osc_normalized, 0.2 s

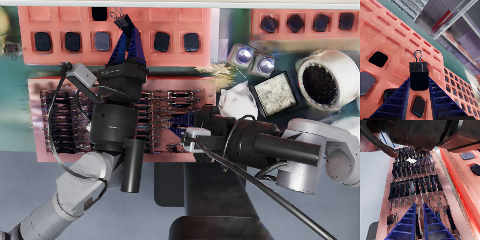R 216 110 178, 3 85 -52, 99 -10 -12, 14. L 413 199 200, 94 -7 -34, 17 -76 62, 34. Camera 368 92 788, -22 0 -97, 1 -100 0

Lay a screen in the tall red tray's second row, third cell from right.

[-0.148, -0.015, -0.032, -0.073, -0.121, 0.107, 1.00, 0.000, -0.002, 0.004, 0.081, -0.057, -0.075, 0.61]
